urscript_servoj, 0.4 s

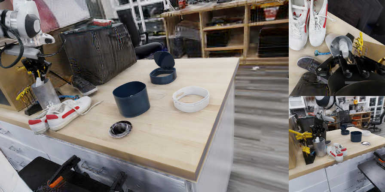R joints 17 30 30 -105 4 140 18, 455 512 173, -10 31 -95, -34 88 32, 26. Camera -24 -415 431, 72 52 -47, 48 -85 -21
servoj([0.3001, 0.5185, 0.5181, -1.8400, 0.0738, 2.4423, 0.3075])
rq_move(178)

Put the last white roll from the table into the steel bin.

servoj([0.3094, 0.5408, 0.5084, -1.8507, 0.0597, 2.4745, 0.3104])
rq_move(255)
